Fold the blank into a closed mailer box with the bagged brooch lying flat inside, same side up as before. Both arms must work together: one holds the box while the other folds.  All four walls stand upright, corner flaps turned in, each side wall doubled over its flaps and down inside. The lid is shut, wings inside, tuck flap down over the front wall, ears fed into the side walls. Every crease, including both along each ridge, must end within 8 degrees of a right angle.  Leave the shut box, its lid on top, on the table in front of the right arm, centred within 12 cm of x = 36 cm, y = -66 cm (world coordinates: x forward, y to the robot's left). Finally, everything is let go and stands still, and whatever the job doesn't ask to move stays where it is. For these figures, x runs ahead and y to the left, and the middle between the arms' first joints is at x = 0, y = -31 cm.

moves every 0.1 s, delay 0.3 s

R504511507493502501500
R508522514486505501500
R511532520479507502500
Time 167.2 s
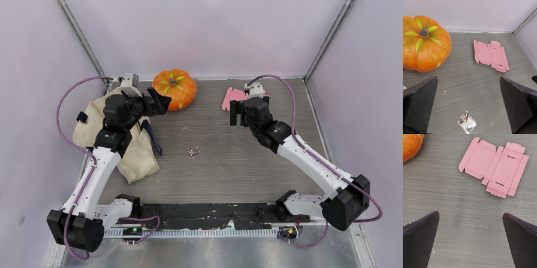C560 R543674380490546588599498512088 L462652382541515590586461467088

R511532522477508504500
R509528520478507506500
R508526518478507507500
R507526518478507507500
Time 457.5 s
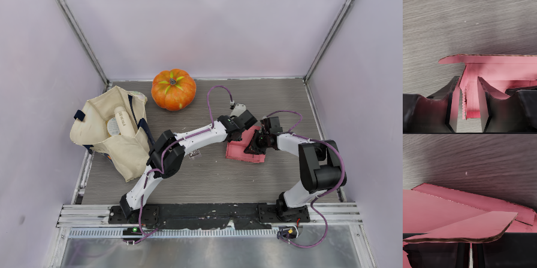C560 R551733365459584536584550479000 L535718380509578562599501484025

R507509492495501496500 L502501496
R507509492495501496500 L502500497
R507509492495501496500 L501500497
R507509492495501496500 L501500498
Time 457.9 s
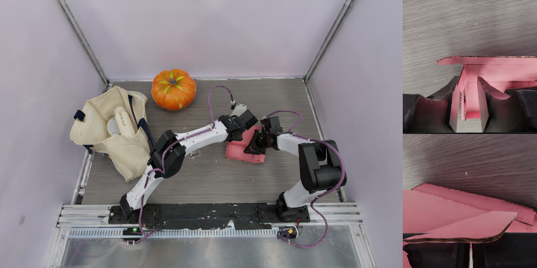C560 R551733365459584536584550479000 L535718380509578561599501483025

R507509492495501496500
R507509492495501496500
R507509492495501496500
R508509492495501496500
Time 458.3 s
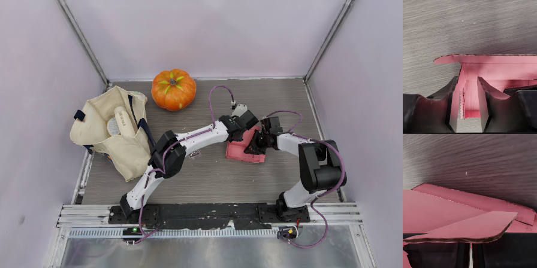C560 R551733365459584536584550479000 L535718379509579561599502483025

R507509492495501496500
R507509492495501496500
R507510492495501496500 L500499500
R507509492495501496500 L501499499
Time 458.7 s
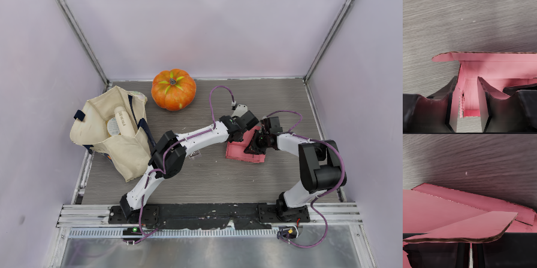C560 R551733365459584536584550479000 L536719379509579561599502483025

R507509492495501496500 L501498498
R507509492495501496500 L502498497
R507509492495501496500 L501498497
R507509492495501496500 L501498498
R508509492495501496500
R507509492495501496500 L500499501
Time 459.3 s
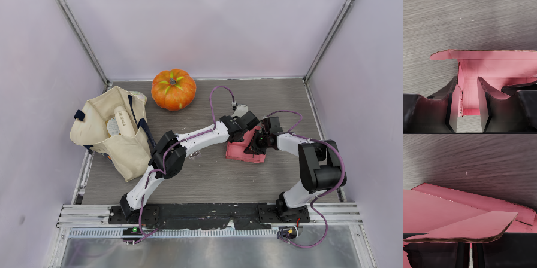C560 R551733365459584536584550479000 L536718378510579561599501483025

R507509492495501496500
R507509492495501496500
R508509492495501496500
R508509492495501496500
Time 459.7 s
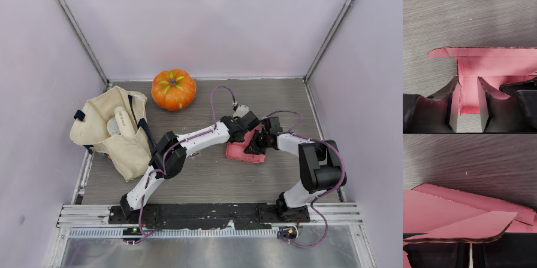C560 R551733365459584536584550479000 L537718377510579561599501483025

R507509492495501496500
R507509492495501496500
R507509492495501496500
R507509492495501496500
R507509492495501496500
R507509492495501496500
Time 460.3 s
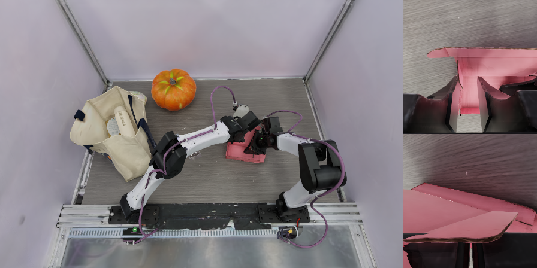C560 R551733365459584536584550479000 L537718378509579561599501483025

R507509492495501496500 L498500499
R507509492495501496500 L495501498500501500500
R508509492495501496500 L494498495
R507509492495501496500 L492496491
R507509492495501496500 L494492490
R507509492495501496500 L497486489502501497500
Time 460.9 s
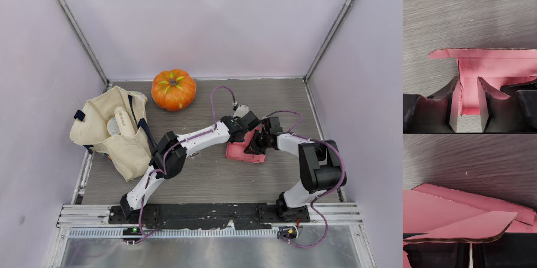C560 R551733365459584536584550479000 L536719377508579561599502484025

R507509492495501496500 L499480490503501496500
R507509492495501496500 L500476491503500494500
R507509492495501496500 L501475494504500494500
R507509492495501496500 L501478497503499494500
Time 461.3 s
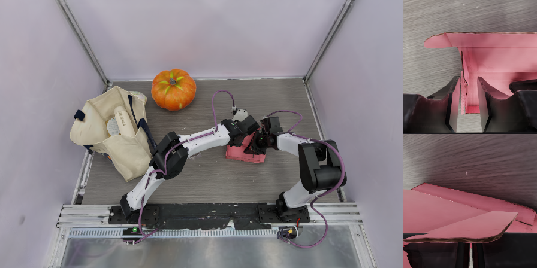C560 R551733365459584536584550479000 L534723374505581559598506482025

R507509492495501496500 L500481499503499495500
R508509492495501496500 L500483500503499495500
R508509492495501496500 L500483500503500495500
R507509492495501496500 L500483500503500496500
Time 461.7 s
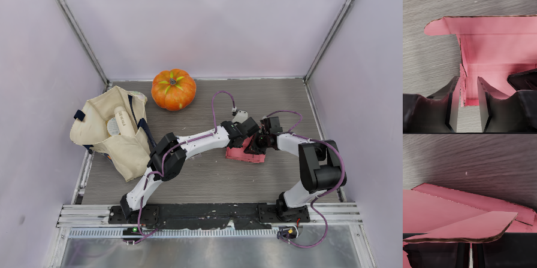C560 R551733365459584536584550479000 L534721372507580559598505482025

R507509492495501496500 L500483500502500496500
R507509492495501496500 L501482500502500495500
R507509492495501496500 L501486501502500496500
R507509492495501496500 L501494500
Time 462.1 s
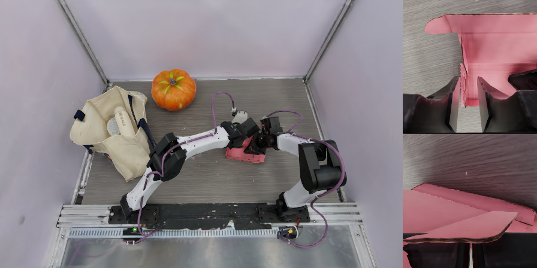C560 R551733365459584536584550479000 L534721372507580560598505482025

R508509492495501496500 L501502500
R507509492495501496500 L500508499
R507509492495501496500 L499508499
R507509492495501496500 L499508499
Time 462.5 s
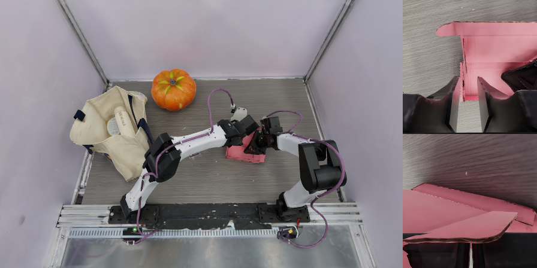C560 R551733365459584536584550479000 L535714372511578562598500482025

R507509492495501496500 L499508499
R507509492495501496500 L499508499
R507509492495501496500 L499507499
R508509492495501496500 L500506500
R507509492495501496500 L500506500
R507509492495501496500 L500506500
R507509492495501496500 L500505500
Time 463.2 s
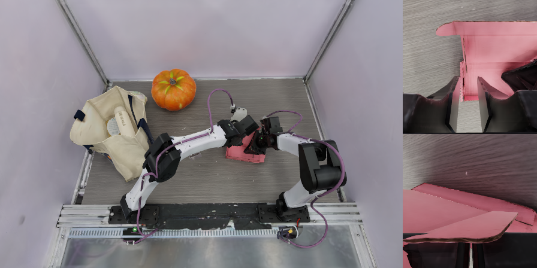C560 R551733365459584536584550479000 L534715372511578562598501483025

R508509492495501496500 L500504500
R508509492495501496500
R507509492495501496500
R507509492495501496500
R507509492495501496500
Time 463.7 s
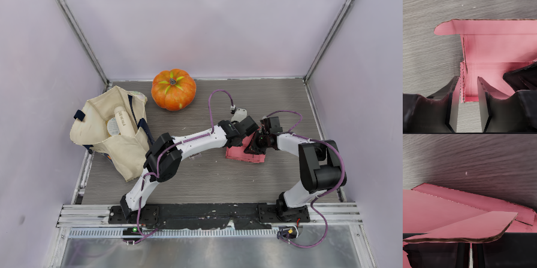C560 R551733365459584536584550479000 L534716372510578562598502483025

R507509492495501496500 L505505492497500492475
R507509492495501496500 L509512484493499485475
R507509492495501496500 L510513483491500480484
R508509492495501496500 L513499487491501476500
R508509492495501496500 L519480495493501471500
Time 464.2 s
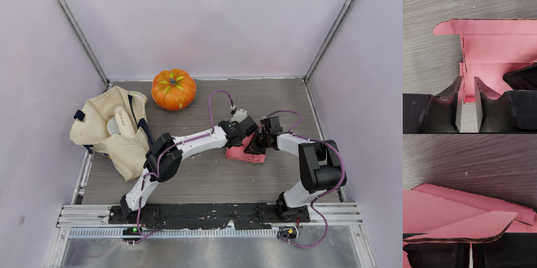C560 R551733365459584536584550479000 L534721371510579560599500483000

R507509492495501496500 L522471500495501469500
R507509492495501496500 L519472503494500469500
R507509492495501496500 L516478503494500471500
R507509492495501496500 L516485502494501474500
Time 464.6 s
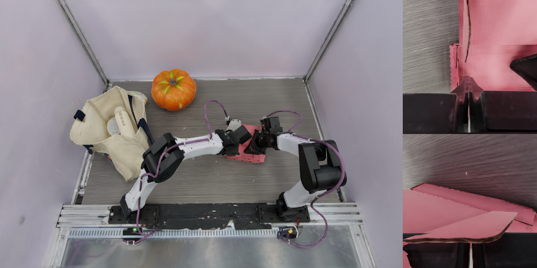C560 R551733365459584536584550479000 L534729364520584551598487483000

R508509492495501496500 L516487501496502478500
R507509492495501496500 L517485502498502480500
R507509492495501496500 L516481503500502483500
R507509492495501496500 L514482505501502486500
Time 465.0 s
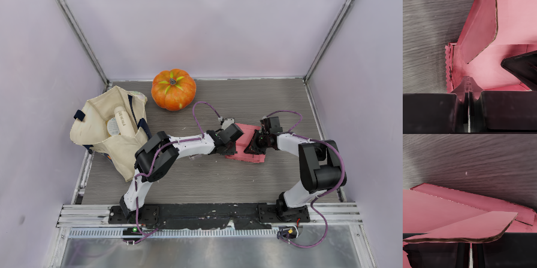C560 R551733365459584536584550479000 L535731364534582545594468487000

R507509492495501496500 L511483506501501489500
R508509492495501496500 L508486506501501492500
R508509492495501496500 L506490505501500493500
R507509492495501496500 L504492505501500494500
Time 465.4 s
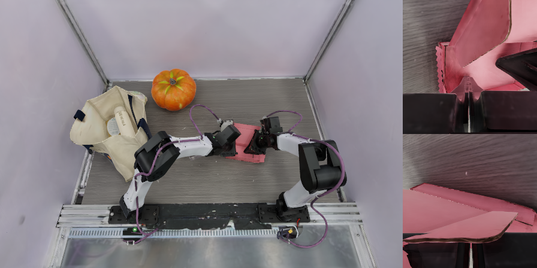C560 R551733365459584536584550479000 L539732363543579543590458486000

R507509492495501496500 L503492504500500495500
R507509492495501496500 L502492504500501496500
R507509492495501496500 L502492504500501496500
R508509492495501496500 L502492504500501496500
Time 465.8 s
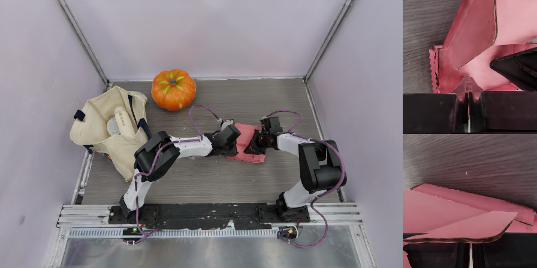C560 R551733365459584536584550479000 L540732364545578544589456486000

R508509492495501496500 L502492504500501496500
R507509492495501496500 L501492504500500497500
R507509492495501496500 L501493503
R507509492495501496500 L501494501
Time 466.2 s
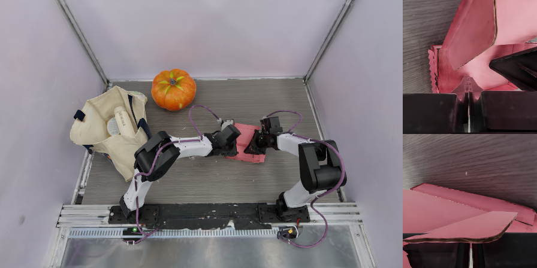C560 R551733365459584536584550479000 L540732364546578543588455486000

R507509492495501496500 L501494499
R507509492495501496500 L501494500
R507509492495501496500 L501495500
R507509492495501496500 L501495500
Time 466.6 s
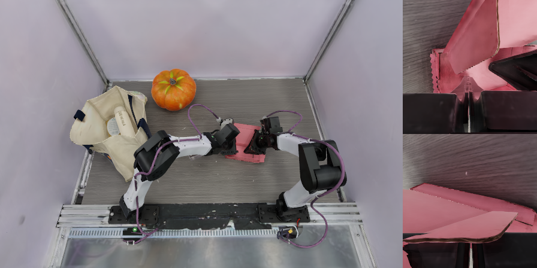C560 R551733365459584536584550479000 L540732365547577543588454487000

R507509492495501496500 L501495500
R507509492495501496500 L501495500
R507509492495501496500 L501496500
R507509492495501496500 L500497500
R508509492495501496500
R508509492495501496500
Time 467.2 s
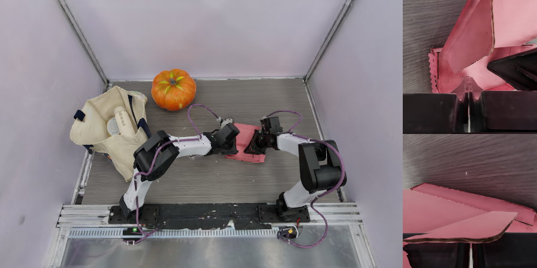C560 R551733365459584536584550479000 L540731365548577543587453487000

R507509492495501496500
R507509492495501496500
R507509492495501496500
R507509492495501496500
R507509492495501496500
R507509492495501496500
R508509492495501496500
R507510492495501496500 L499494499
R507509492495501496500 L498487498500501500500
R507509492495501496500 L498480498
R507509492495501496500 L497473498
R508509492495501496500 L498479498
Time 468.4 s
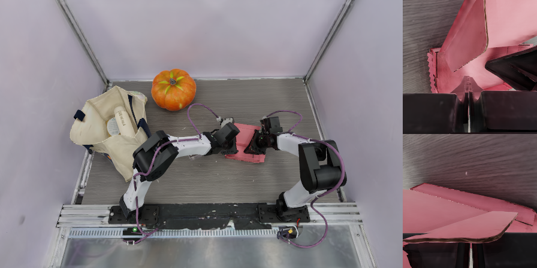C560 R551733365459584536584550479000 L540730365548576543587453486000

R508509492495501496500 L499486499
R507509492495501496500 L501493500
R507510492495501496500 L502495501
R507509492495501496500 L503494502
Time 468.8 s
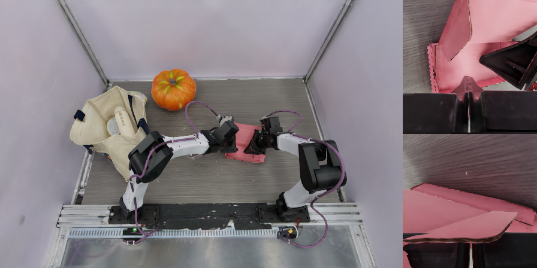C560 R551733365459584536584550479000 L539724364549576543587452486000

R507509492495501496500 L504494502
R507509492495501496500 L504494502
R507509492495501496500 L503496501
R507509492495501496500
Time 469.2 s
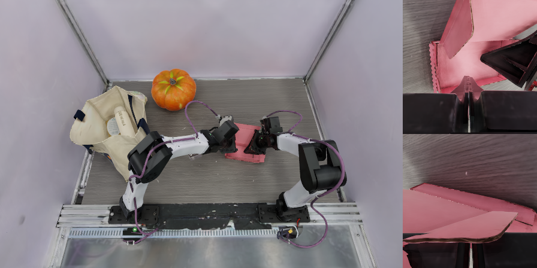C560 R551733365459584536584550479000 L539724364548577543587453486000

R508509492495501496500 L500503499
R507509492495501496500 L500502499
R507509492495501496500
R507509492495501496500
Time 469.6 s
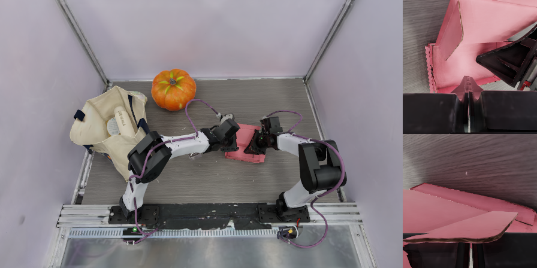C560 R551733365459584536584550479000 L539722364548576543587453486000

R508509492495501496500 L499500501503500504540
R507509492495501496500 L498498502506499509540
R507509492495501496500 L497497502508498513534
R507509492495501496500 L494499503510497516500
R508509492495501496500 L492504500510497518500
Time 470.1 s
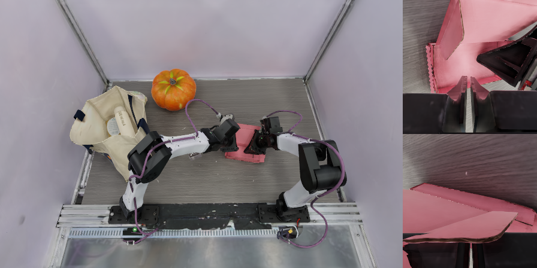C560 R551733365459584536584550479000 L539722364548576543587454486022

R507509492495501496500 L488510500509496520500
R507509492495501496500 L486515502509496520500
R507509492495501496500 L485518503509495520500
R507509492495501496500 L485520502509496520500
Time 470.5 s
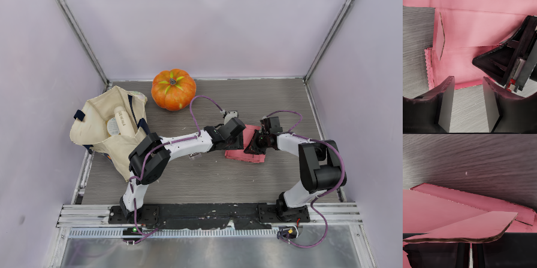C560 R551733365459584536584550479000 L540716365541576551591462482041

R507509492495501496500 L486518502509496520500
R507509492495501496500 L487516503509497519500
R507509492495501496500 L487514503509497518500
R508509492495501496500 L486514503510497518500
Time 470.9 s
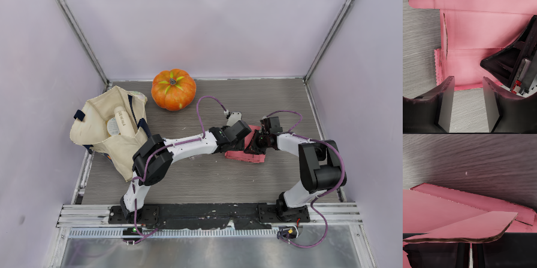C560 R551733365459584536584550479000 L539716366530576558595476482041

R507509492495501496500 L486514503510497518500
R507509492495501496500 L488514502508497515500
R507509492495501496500 L490514502505497512500
R507509492495501496500 L490513502503497509500
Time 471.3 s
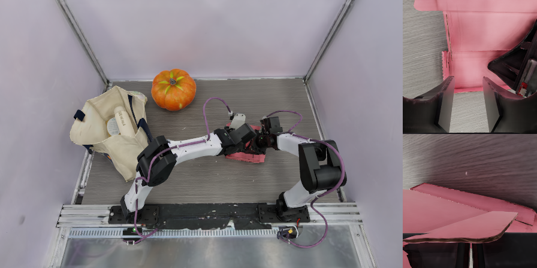C560 R551733365459584536584550479000 L538716366521574563598488481041

R507509492495501496500 L492513503503497508500
R508509492495501496500 L492513502502498507500
R507509492495501496500 L493513501502498506500
R507509492495501496500 L494513500501499506500
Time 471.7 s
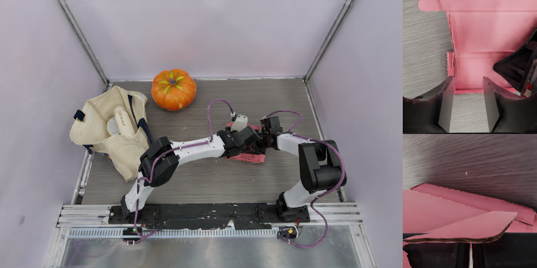C560 R551733365459584536584550479000 L537716366516573566598495481041

R507509492495501496500 L496509499501499504500
R507509492495501496500 L497505499
R507509492495501496500
R507509492495501496500
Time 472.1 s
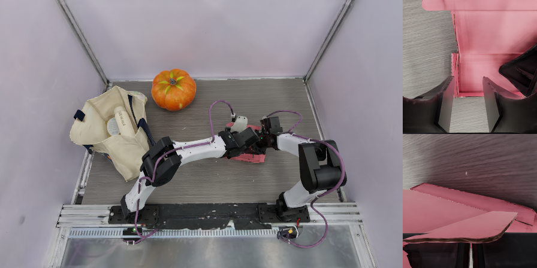C560 R551733365459584536584550479000 L535719367512573568598500483041

R507510492495501496500
R508509492495501496500
R507509492495501496500 L496501500
R507509492495501496500 L492502500
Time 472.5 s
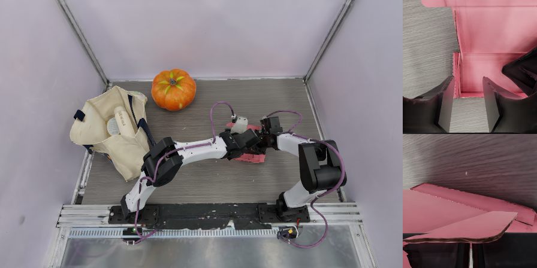C560 R551733365459584536584550479000 L535720367510572568599502483041

R507509492495501496500 L489504502
R507509492495501496500 L489503503
R507509492495501496500 L495500503501500496500
R508509492495501496500 L499499505502500495500
R507509492495501496500 L501494506502499494500
R507509492495501496500 L502494507502499494500
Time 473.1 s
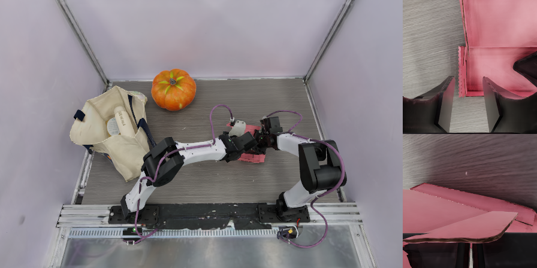C560 R551733365459584536584550479000 L532725365508574567598506482041

R507509492495501496500 L503495507502499494500
R507509492495501496500 L501498506501499495500
R507509492495501496500 L500499506501499496500
R507509492495501496500 L500501505501499496500
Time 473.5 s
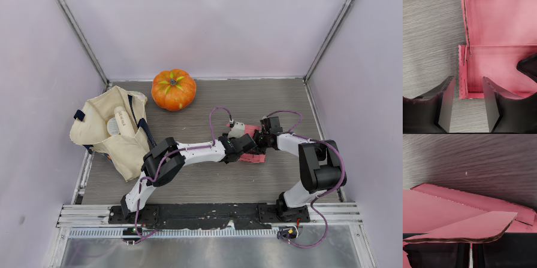C560 R551733365459584536584550479000 L532727365508574567598505482041

R508509492495501496500 L500503505501499496500
R507509492495501496500 L499505505500499497500
R507509492495501496500 L499503505500499497500
R507509492495501496500 L500501505500499497500
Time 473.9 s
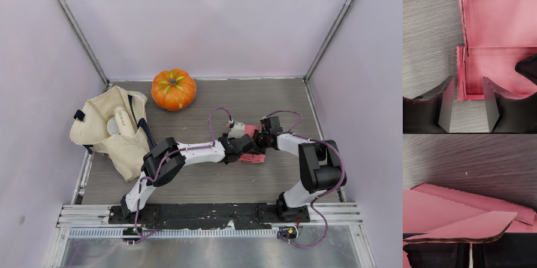C560 R551733365459584536584550479000 L532728365509573568598504482041

R507509492495501496500 L499501505
R507509492495501496500 L499502505
R507509492495501496500 L498502504
R507509492495501496500 L498502505
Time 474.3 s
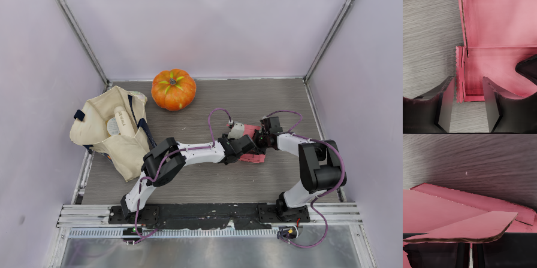C560 R551733365459584536584550479000 L532728365510573568598503482041

R507509492495501496500 L498502504
R508509492495501496500 L499500503
R507509492495501496500
R507509492495501496500 L502499498
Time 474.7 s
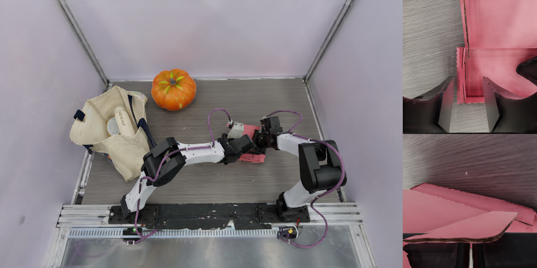C560 R551733365459584536584550479000 L532729366510572568598503483041

R507509492495501496500 L502499498
R507509492495501496500 L502499498
R507509492495501496500 L502498498
R508509492495501496500 L501498499
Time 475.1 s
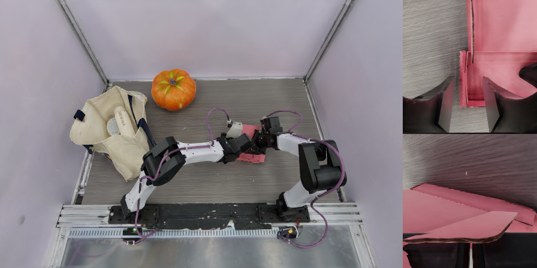C560 R551733365459584536584550479000 L531729367510572568599502483041

R507509492495501496500 L501498499
R507509492495501496500 L501498499
R507509492495501496500 L501498499
R508509492495501496500 L500498500
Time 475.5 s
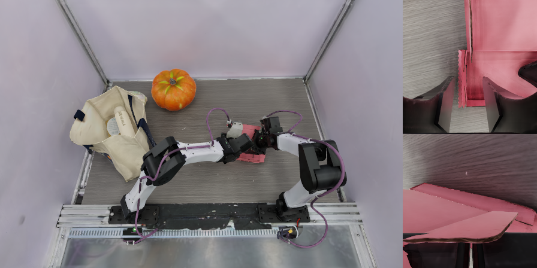C560 R551733365459584536584550479000 L531729367510573568599502483041

R507509492495501496500 L501498499
R507509492495501496500 L501498500
R507509492495501496500 L501498500
R508509492495501496500
R507509492495501496500
R507509492495501496500
R507509492495501496500
R507509492495501496500 L502498500
R507509492495501496500 L505497500
R507509492495501496500 L506497500
R507509492495501496500 L507497501
R508509492495501496500 L506500501
R507509492495501496500 L504503501
R507509492495501496500 L503505500
R507509492495501496500 L504506499
R507509492495501496500 L504507499
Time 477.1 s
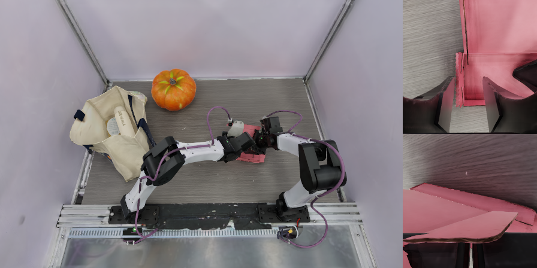C560 R551733365459584536584550479000 L533727367511572568599501483041

R508509492495501496500 L504508499
R508509492495501496500 L503509499
R507509492495501496500 L503510499
R507509492495501496500 L502511499
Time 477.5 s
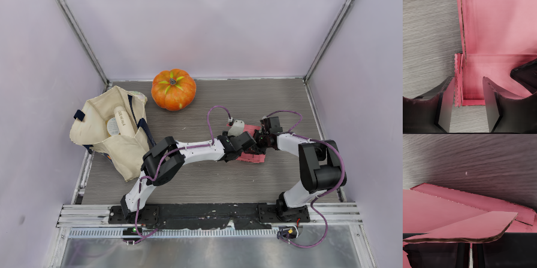C560 R551733365459584536584550479000 L533726367512572568599500483041

R507509492495501496500 L502511498
R507509492495501496500 L501511498
R507509492495501496500 L499509499
R508509492495501496500 L497509499
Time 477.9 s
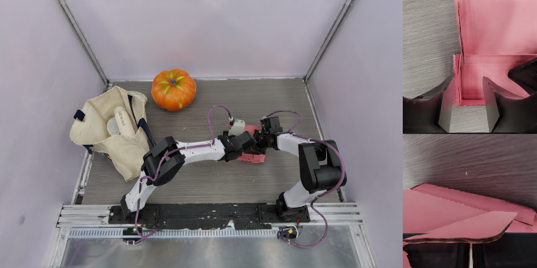C560 R551733365459584536584550479000 L534726368512572568599500483041

R508509492495501496500 L496509499
R507509492495501496500 L495509499
R507509492495501496500 L495509499
R507509492495501496500 L496508499
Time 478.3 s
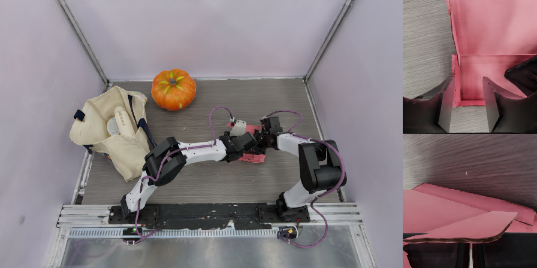C560 R551733365459584536584550479000 L535726367512572569599500483041

R507509492495501496500 L496508498
R507509492495501496500 L498504498
R507509492495501496500 L501501498
R507509492495501496500 L501496498
R507509492495501496500 L500492499
R507509492495501496500 L498485499
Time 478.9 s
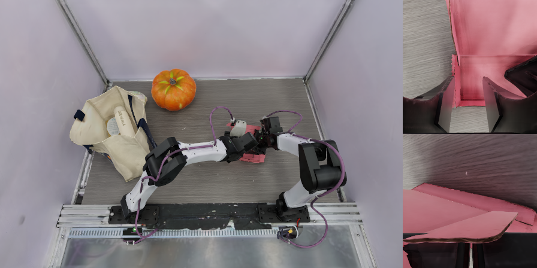C560 R551733365459584536584550479000 L536726367511571569599500483041

R508509492495501496500 L498478499
R507509492495501496500 L498474500
R507509492495501496500 L501469502
R507509492495501496500 L502471502501501496500
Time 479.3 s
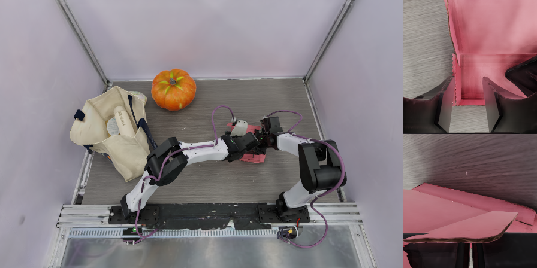C560 R551733365459584536584550479000 L535726367509573568599503484041

R507509492495501496500 L503473502502501496500
R508509492495501496500 L504475502502501495500
R508509492495501496500 L505475502502501495500
R507509492495501496500 L505474503502501494500
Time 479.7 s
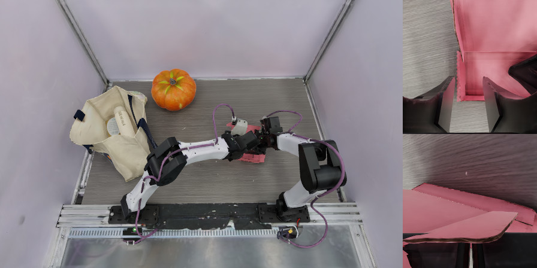C560 R551733365459584536584550479000 L534725366507574567598506484041

R507509492495501496500 L505474503502501494500
R507509492495501496500 L506475503502501494500
R507509492495501496500 L505476503502501495500
R507509492495501496500 L504481503502501496500
